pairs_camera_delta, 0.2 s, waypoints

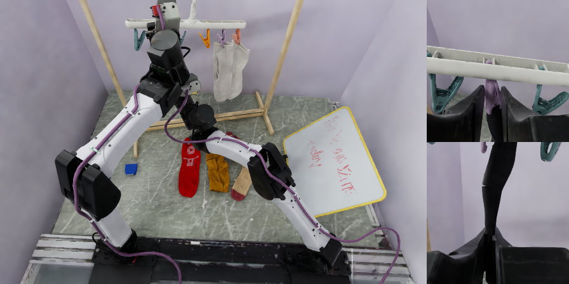R -152 -221 758, -43 -89 -11, 83 -45 33, 6. L -154 -299 657, -35 -85 40, 93 -28 24, 20. Camera 831, 3 -57 -82

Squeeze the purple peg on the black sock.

R: position x=+2 y=+11 z=+10 rotation rx=+0.1 ry=-0.1 rz=-0.2 grip=-6 | L: grip=-20
